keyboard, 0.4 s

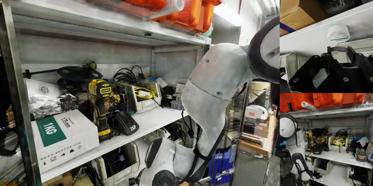R 13 530 543, -15 67 73, -98 0 -19, 41. Camera 603, 0 21 98, 100 -1 0

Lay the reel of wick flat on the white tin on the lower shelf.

> x41
